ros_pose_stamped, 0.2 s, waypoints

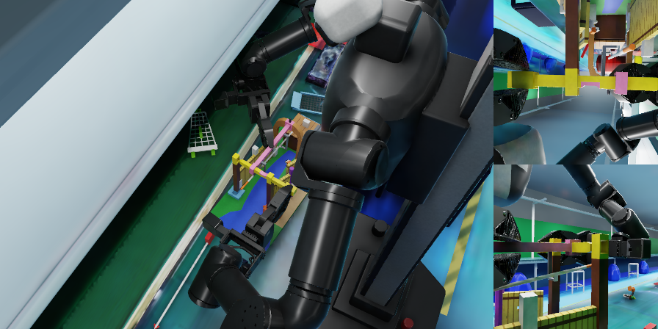R 239 -3 186, -64 76 1, 0 1 -100, 12. L 134 106 188, -12 -99 0, 0 0 100, 20. Camera -68 731 1265, 26 -50 -83, -89 -46 0
right_pose: {position: {x: 0.2392, y: -0.0027, z: 0.1860}, orientation: {x: -0.661, y: -0.244, z: 0.241, w: 0.668}}
right_gripper: {position: 0.0120}
left_pose: {position: {x: 0.1336, y: 0.1060, z: 0.1876}, orientation: {x: 0.705, y: -0.041, z: -0.043, w: 0.707}}
left_gripper: {position: 0.0197}

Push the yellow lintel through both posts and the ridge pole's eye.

right_pose: {position: {x: 0.2389, y: -0.0027, z: 0.1861}, orientation: {x: -0.661, y: -0.245, z: 0.241, w: 0.667}}
right_gripper: {position: 0.0000}
left_pose: {position: {x: 0.1415, y: 0.1050, z: 0.1875}, orientation: {x: 0.706, y: -0.043, z: -0.039, w: 0.706}}
left_gripper: {position: 0.0087}
